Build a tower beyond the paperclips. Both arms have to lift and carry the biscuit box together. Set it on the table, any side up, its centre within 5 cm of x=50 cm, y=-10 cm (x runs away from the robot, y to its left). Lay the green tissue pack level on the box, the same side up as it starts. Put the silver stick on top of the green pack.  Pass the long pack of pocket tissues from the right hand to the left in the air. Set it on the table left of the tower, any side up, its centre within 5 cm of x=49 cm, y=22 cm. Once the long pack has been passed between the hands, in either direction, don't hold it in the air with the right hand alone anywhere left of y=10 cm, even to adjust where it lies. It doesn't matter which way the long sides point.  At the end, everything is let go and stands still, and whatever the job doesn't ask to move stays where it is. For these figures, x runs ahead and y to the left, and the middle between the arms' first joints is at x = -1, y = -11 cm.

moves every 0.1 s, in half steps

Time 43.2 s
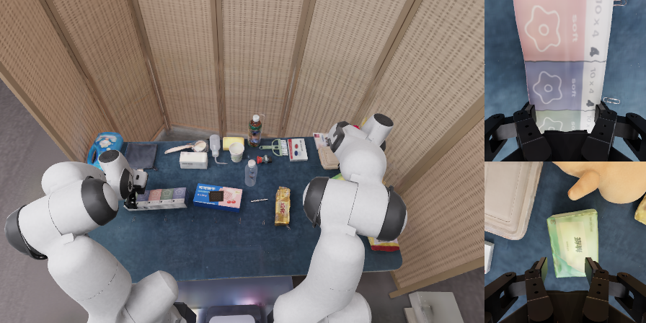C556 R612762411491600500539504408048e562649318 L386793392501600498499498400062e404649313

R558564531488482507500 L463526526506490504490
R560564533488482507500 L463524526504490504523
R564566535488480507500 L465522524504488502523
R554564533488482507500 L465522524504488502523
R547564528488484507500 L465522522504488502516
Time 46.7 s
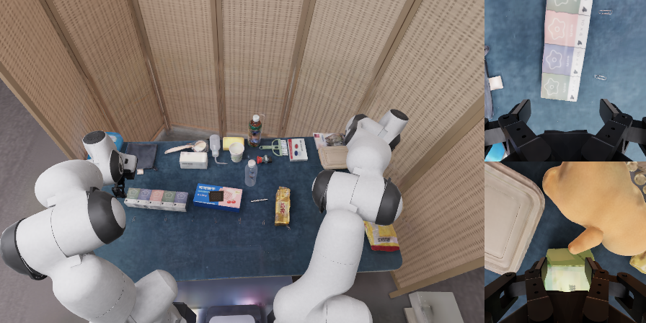C556 R632771420487599492551500414048e574667334 L381768394499600499504499400085e413641301

R502502502 L498506508
R502502502 L498506508
L498506508
L498506508
L498506508
L498506508
L498506508
R494504494500502496492 L500506508500500498489
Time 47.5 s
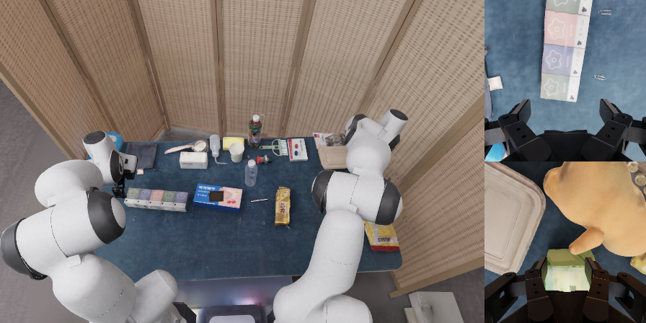C556 R632772421487599493551500414048e573667334 L381769394499600499504499400084e413641301

R485506489502502496492 L500504508502500498489
R463512474502504492493 L524498507502498498490
R442512459505504490500 L546494504502496496500
R435508450505506490500 L574488500502496496500
R433502444503506490500 L594484497500494496500
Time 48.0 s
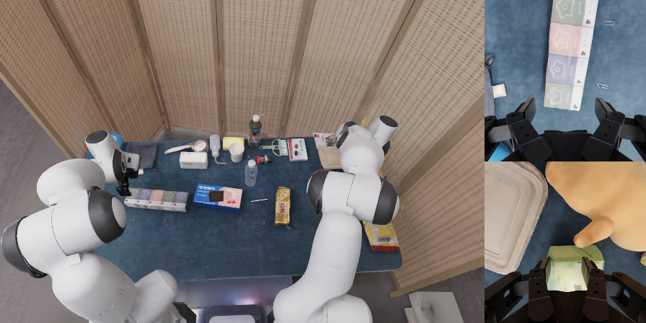C556 R625776419492600497550501414040e569662332 L387769396503600500504500400074e414641302

R439498443503506490500 L605482487500492498500
R460492454500506492500 L581480480498492502500
R468494456500506492500 L578476472498490502500
R470496458501506490500 L580470468500488502500
R468498458503506490500 L588468467500488502500
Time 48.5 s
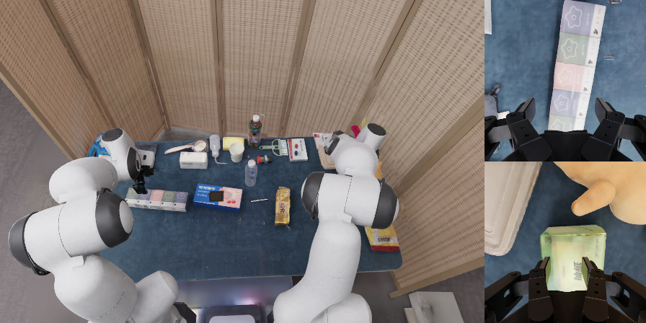C556 R616778412496600499548501412040e564656326 L403768398508600501507500400074e417640301

R474498467500504492500 L572472466500490504500
R478496471500504494500 L576472464498490504500
R487492477498504494500 L580472464498488502500
R493492482498504494500 L590472465498488502500
R497492486498502494500 L572474466498488504500
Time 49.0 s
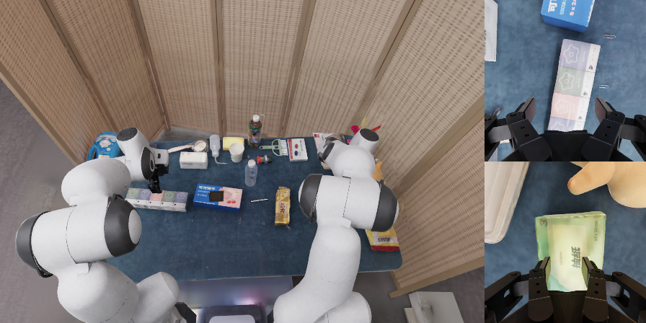C556 R611779409498600500548501412040e561653323 L419766398510599501510500401074e423638299

R501498488498502494500 L574474464498488504486
R505502490 L576474464498488502486
R506506492 L584474464500488502488
R506504494 L566476465500490504500
R506510496 L570478464500490504500
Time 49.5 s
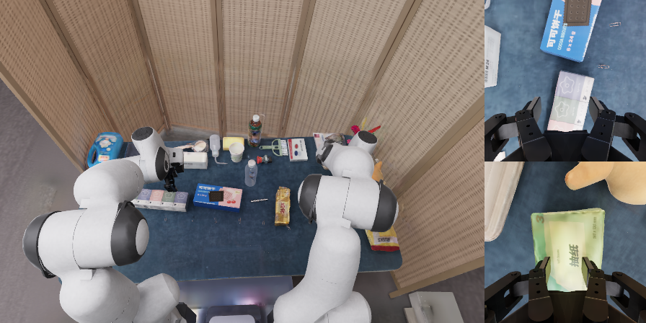C556 R611780407498600500548501412040e561652323 L434763397513599502514500401060e427637296

R506516500 L572480464500488504500
R506524500 L582482462500488502500
R506522502 L564486465500490504500
R506524506 L566488465500490504500
R508522508 L570490466502488504500
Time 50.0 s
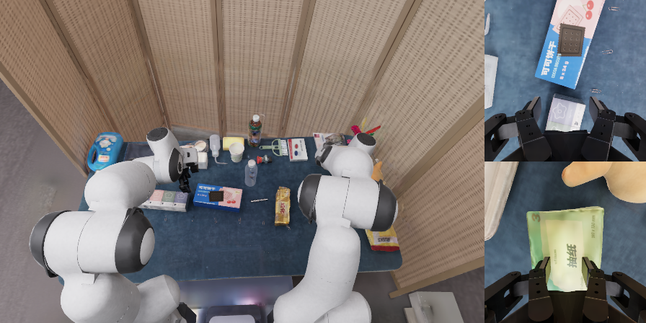C556 R611782406499600500548501412040e561653323 L448762395516599501517499401060e431637295

R508526508 L580490466502486504500
R508524508 L562492469502488504500
R502524504 L564492469504488504500
R498524502 L568492470504488504500
R492524500 L576494470504486502500
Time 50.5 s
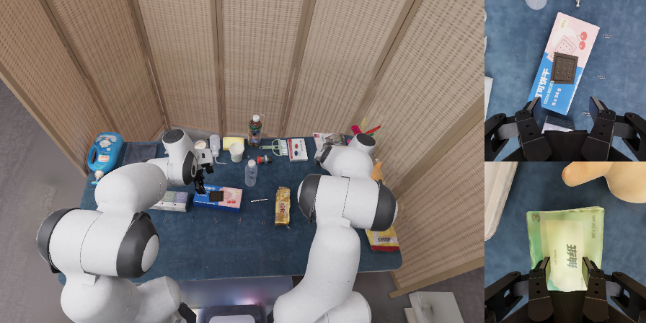C556 R611782406499600500548501412040e561653323 L463761394518598502521498402060e433637294

R492524500 L560494471504488504500
R478522493 L564496471504490504500
R467522486 L567498474504488502500
R455520480 L577498474504488502500
R455518480 L563500475502490502500
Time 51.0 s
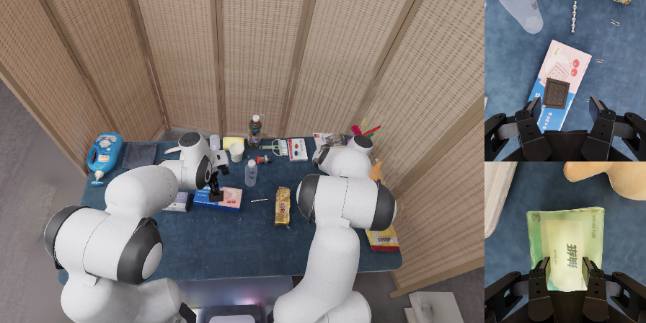C556 R609784406501600502548501412040e560652323 L478760391520598504524499403060e435637294

R447514473 L567502476502490500500
R446512467 L573504480502488500500
R442512463 L583506482502488498500
R450512465 L569508486502490500500
R450512463494502502500 L575508488502492500488
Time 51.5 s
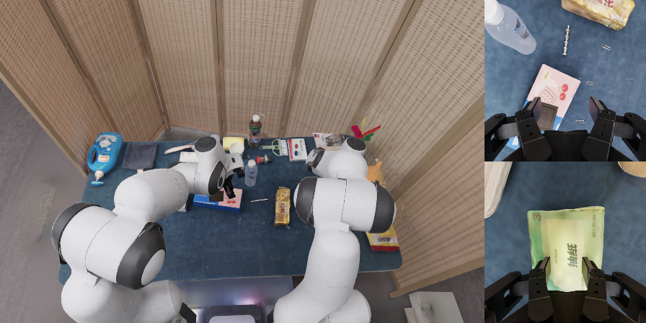C556 R602784404500600502548502412040e558650320 L492760388522597506529499404060e437637294

R450512461494502500500 L577508492502492500488
R446512459494502500500 L589508493502492500489
R454512464494502500500 L570510494500492500500
R458512466494502500500 L576514494500492498500
R462512468494502500500 L578516496502492498500
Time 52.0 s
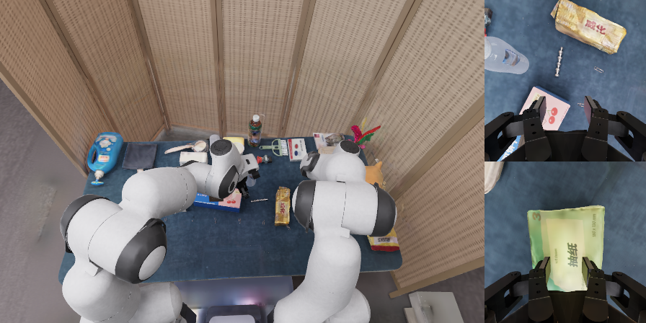C556 R595784401500600502548502412040e556648317 L506759387524597507533499406048e438638298

R464512468494502500500 L588518497502492498500
R471512472494502500500 L570516496
R477510475494502500500 L574520498502494500500e518518541
R485508479494504500500 L574522504502494500500e524522545
R489504481494504500500 L584526504504492500500
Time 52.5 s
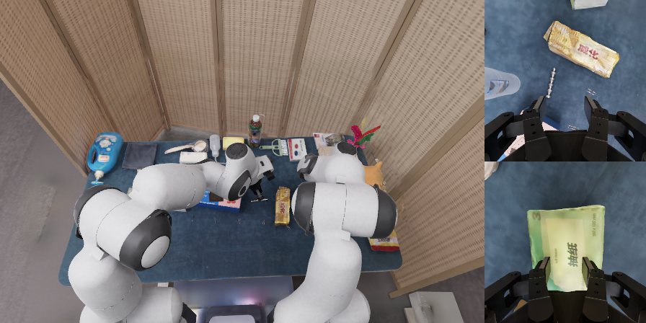C556 R592784399500600502548502412040e556647316 L519761386526596508536498407048e439641304

R499494488494502502508 L596528503504492500500
R506482494492502504508 L600528503504492498500
R514472499492502506508 L600528505504492498500
R539466514489500509500 L598528509504492498500
R563462529489500511500 L598528509504492498500
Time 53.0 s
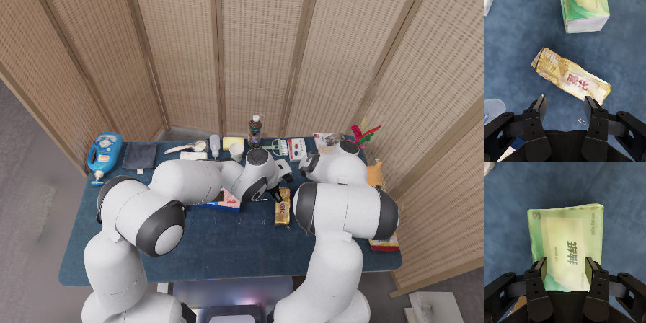C556 R593782398496600499547501412048e557647315 L538765386528595510540498409048e446647314

R582460544489498515500 L598526511506492498500
R591468555489498517500 L600526509506492498500
R591480563487498517500 L602524509506492498500
R585494567487498519500 L600522509506492498500
R559508559489500513500 L574516510506494498500
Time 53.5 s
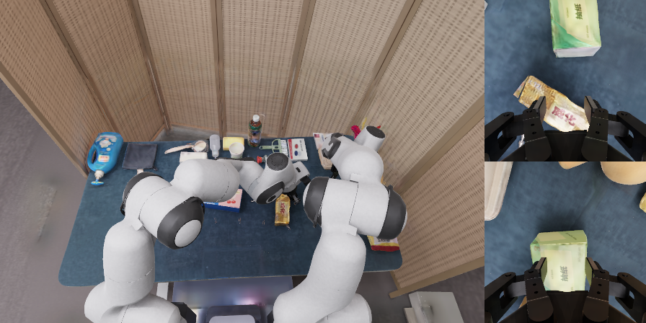C556 R608773404487599494548500412048e563650319 L556769386530595512544497410048e455654320

R539512550491500512500 L565514511508494498500
R524508541494498508500 L556510511508494500500
R514500533496498508500 L554508511508494500500
R515494529498498508500 L552504509508494500500
R515490525498500508500 L546504506508496500500
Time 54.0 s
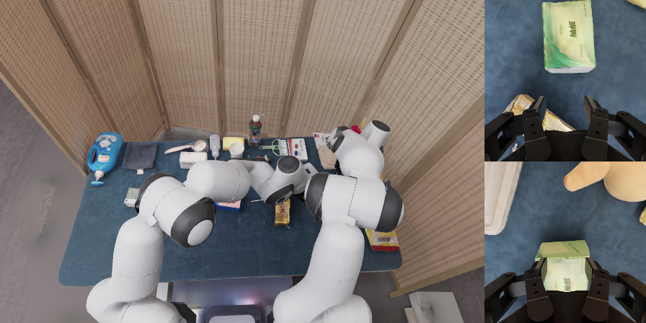C556 R612773408485598490548499413048e565654324 L566772387532594513546497411048e461659322

R515492521498500508500 L538502506508496500500
R513498519498500508500 L526500505506496502500
R511502519500500506500 L522500507506496502500
R507504518500500506500 L520498507508496502500
R505502516500500506500 L522500505508496502500
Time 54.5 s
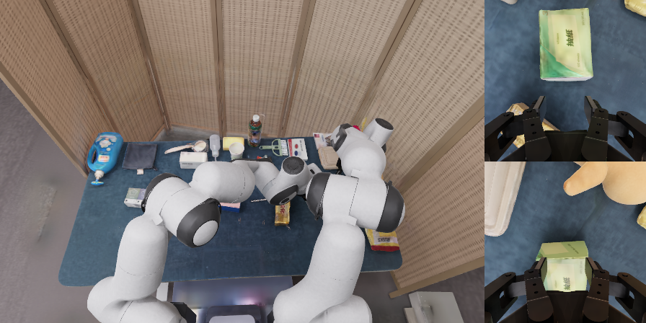C556 R613772408484598490549499413048e566655324 L570773387532594514547497412048e464661323

R505502516 L524500503508496502500
R505500516 L524498501506498502500
R505502516 L518496503506498502500
R505502516 L512496505506498502500
R505502514498502506500 L506496504506498502500
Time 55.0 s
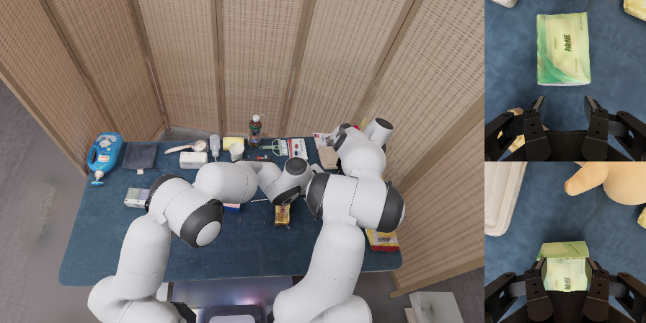C556 R613772408484598490549499413048e566655325 L572774387533593514548497412048e465663324

R505502514498502506500 L504494502506498504500
R507502514 L504494500506498504500
R507504512 L504494500506498504500
R504504508 L504494500506498502500
L502496500
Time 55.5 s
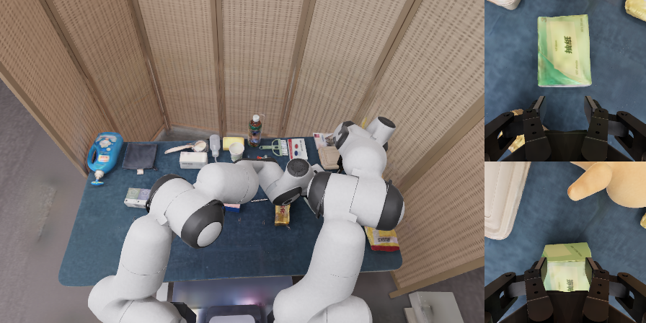C556 R614772410482598489548500412048e568657326 L573773387532593516548499412048e466663323

hold
R498496498 L496496500
R498494496 L496496500
R498494496 L496496500
R498496496 L496496500
R498496496 L498496498
R498496496 L498496498
R498496496 L498496498
R498496496 L498496498
R498502498500498500500 L498506498
R498510498 L498516498500498500500
R498532500500496500500 L498542496
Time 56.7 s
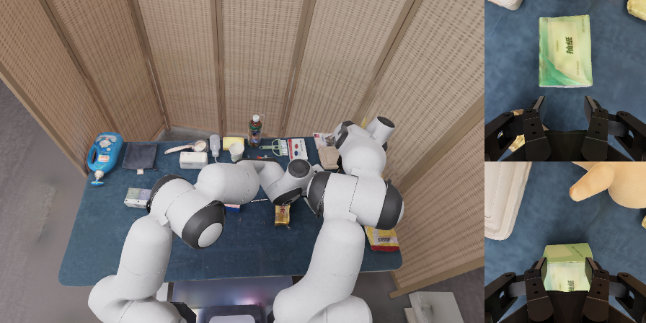C556 R614772411481598489548500412048e568658327 L573774388531593517549500413048e467663323

R498554502 L498566496500496500500
R500578504 L502588494
R502598506502496498500 L508604494
R504608504 L514608499
R504608502 L518606503
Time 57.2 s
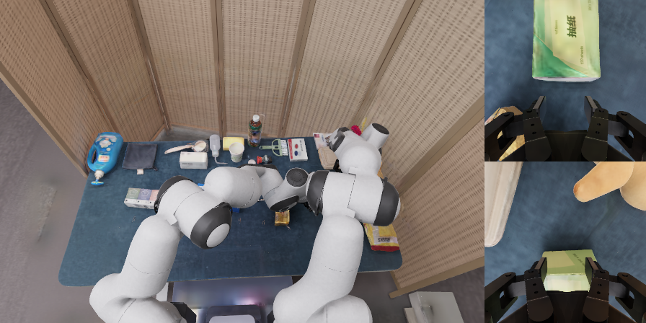C556 R613784410481598489550500413048e568661331 L572787387529594518550501414048e470668325

R502586502 L522584509
R500566502 L525562513
R494540500 L533538520
R486522497 L539522522
R476512491 L545514526
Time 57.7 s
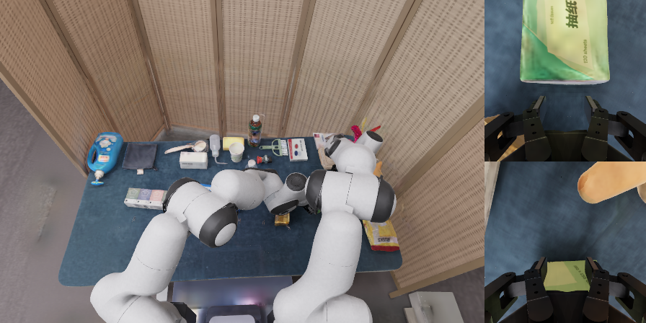C556 R612793410482598488550499413048e569665334 L574794388530594518550500414048e474674327

R469510484 L549514529
R467506482 L543518526
R467502480 L537522522
R475496485 L527522515
R477496487 L523520513
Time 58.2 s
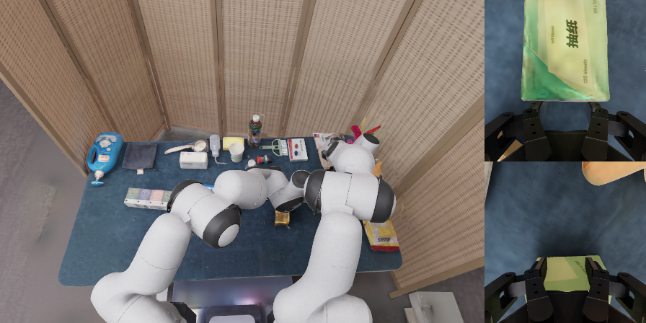C556 R610794409482598489550500414048e568664333 L578793390530594519550501414048e476677328

R475490485 L523514511
R471484484 L525506513
R467468482 L525488513
R463456480 L525472513
R457440478 L519448511
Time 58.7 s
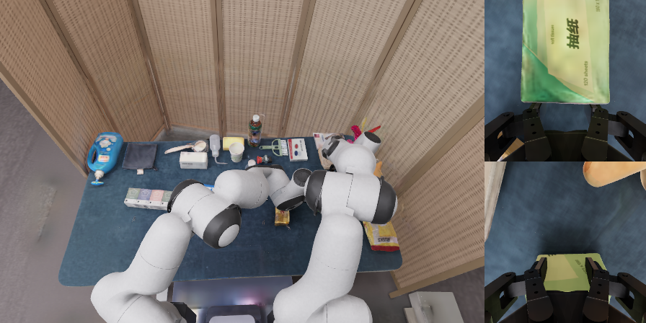C556 R609790410483598492550502414048e568661331 L578792392528594519551502414048e476677328

R453428474 L516426507
R448420467494500502500 L508406502498502494500
R446418465490500501500 L504396498496502494500
R448428463488500503500 L498404492496502494500
R452442461488500503500 L497416488496502492500
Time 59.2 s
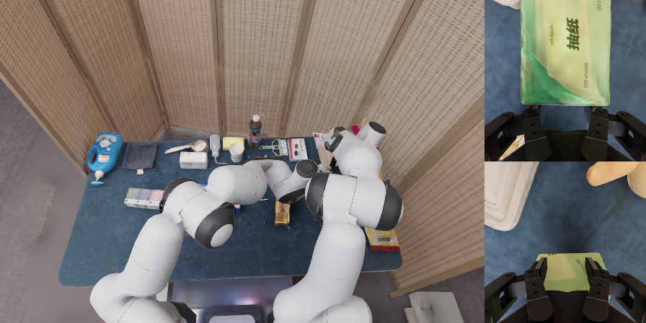C556 R607775411482598495551504414048e566655325 L577778393527594520552504414048e472670325

R462466464488502501500 L499440486496502492500
R472484466488502499500 L501458484495504490500
R476498467488500499500 L505474484495504490500
R480506469488500497500 L509484484492504492500
R481506471490500497500 L511488489494504492500
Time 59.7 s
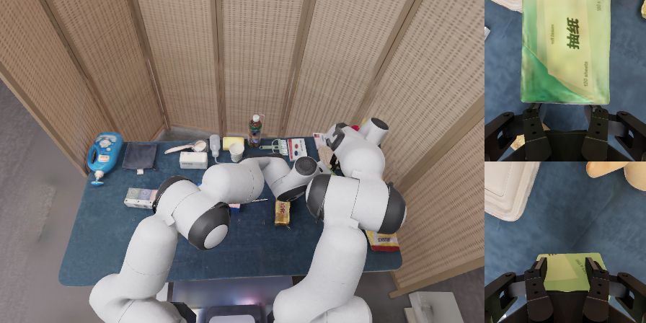C556 R606771411481598494550504414048e566653323 L575773392527594521552504415048e469666324

R483506473490500497500 L513488491494504492500
R483506475490500497500 L513488491494504492500
R483506475490500497500 L513488491494504492500
R483504477492500498500 L510488493496504492500
R483504483 L510486499498502492500
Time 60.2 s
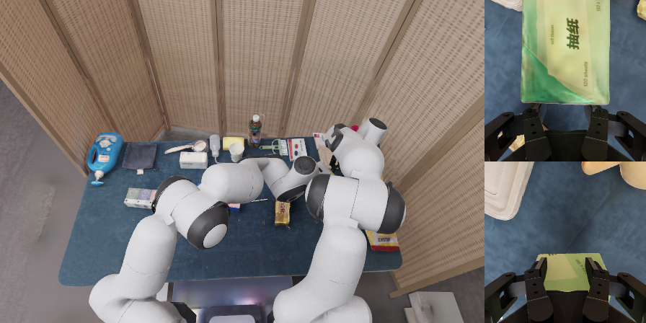C556 R606771409482598491550501414048e565653323 L575773391528594518551501414048e469665324

R483502485 L512486501500502492500
R485500487 L512486503500502494500
R487500487 L514488503500502494500
R487500489 L516488503500502494500
R487502489 L514490503500500494500
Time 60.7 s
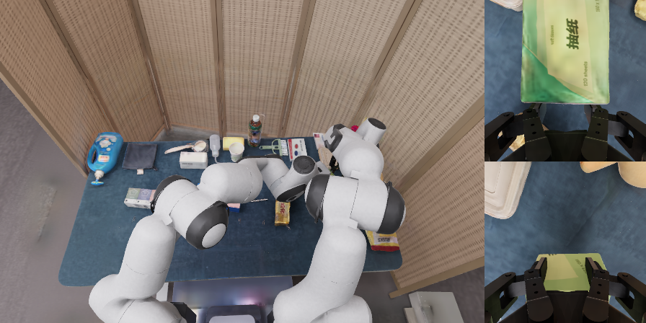C556 R605771408483598490551501414048e565652322 L575773391528594517551501414048e468665324

R487502489 L514490503
R487502489 L514490505
R486502491 L514490505
R486502491 L514490505
R486502491 L514490505
R486502491 L514492505
R486502491 L514492505
R486502491 L514492505
R486502491 L514492505
R479502487 L508492502
R473500485498502502500 L504492502500502494500
R453500478498504502500 L490490501500506494500
R435498473498508500500 L478490501500508494500
R414496465498510500500 L458488498500510496500
R394494458500512500500 L446488495500510496500
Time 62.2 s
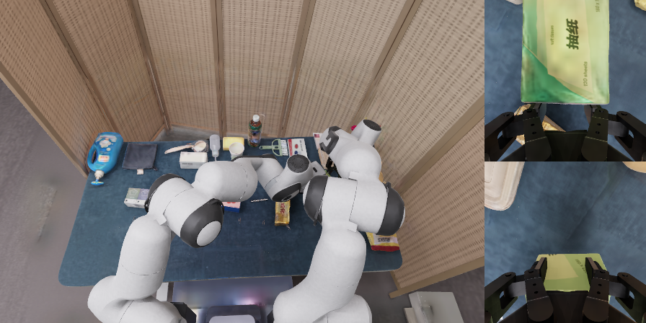C556 R600772407483598490547499412048e563651320 L568773390528595515547500412048e464662324

R406494461500508502500 L460486496502508494500
R400492457500510502500 L456484492502510492500
R394492452500512504500 L452482489502510492500
R406492457498510504500 L464484492500510492500
R396492458498510504500 L456482494500510492500
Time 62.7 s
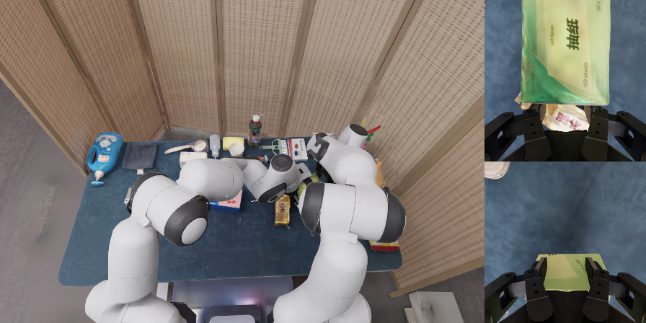C556 R587771402484598492541499409048e559646313 L555773388527595513541500409048e456656322

R390490460500512504500 L450482495502510492500
R402492467500510504500 L462484498502508492500
R394492466500510504500 L454484498502510492500
R388490464500512502500 L450482495500510492500
R402490469500510502500 L464482498503508490500
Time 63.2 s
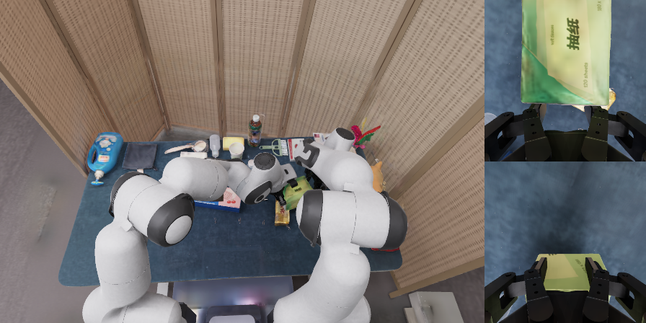C556 R574771398484598493534499406048e557642308 L540772386527596510534500406048e448651319

R395490470500510502500 L458482498502510492500
R389490472502512502500 L454482498502510492500
R403490475500510502500 L468482498502508492500
R395490476502512502500 L460482500502510492500
R391490478502512502500 L456482502502512492500
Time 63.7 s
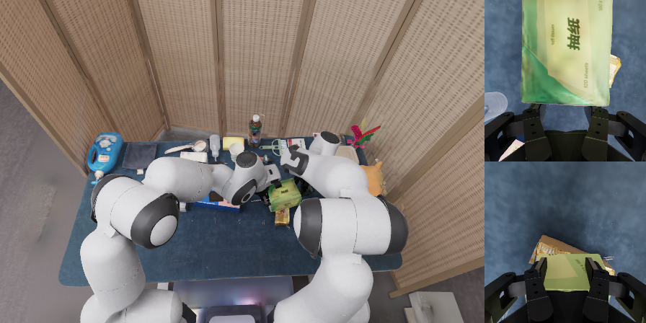C556 R560771394484599494527499404048e554640303 L526772386527596507527500404048e440647316

R403490481502510502500 L470482502502510492500
R397490483502512502500 L462482504502510492500
R391490484502512502500 L458482504502510492500
R403490487502510502500 L470482504502508492500e485486477
R394490490504512502500 L464482506502510494500e487486475
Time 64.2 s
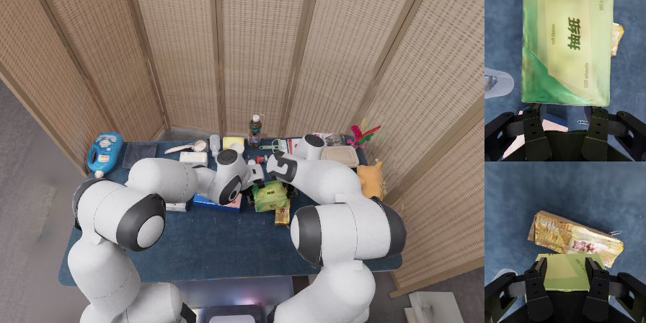C556 R547771392484599495519498402048e552639300 L511772386528596505519499402048e434644313

R390490490504512500500 L458482506502512496500
R402490493504510502500 L472480505502510496500
R396490495504512502500 L466480506500512496500
R390490496504512500500 L460480508500512496500
R404490499504510500500 L474480509500510496500
